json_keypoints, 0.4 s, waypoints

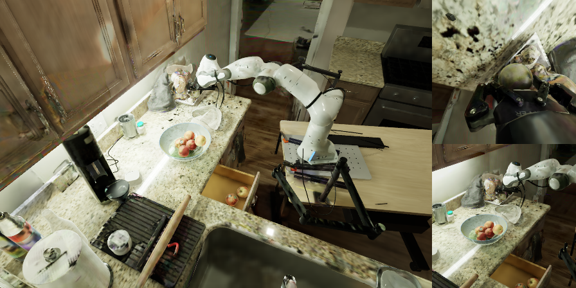R 758 -467 56, 38 -18 -91, 84 48 26, 88. Camera 439 1014 1027, 8 -71 -70, -99 -11 0
{"arm": {"points": [712.1, -445.2, 164.7, 712.7, -492.7, 41.9, 803.4, -440.7, 69.9]}}

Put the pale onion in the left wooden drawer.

{"arm": {"points": [712.0, -445.2, 165.8, 712.1, -493.0, 43.2, 802.8, -441.1, 70.6]}}
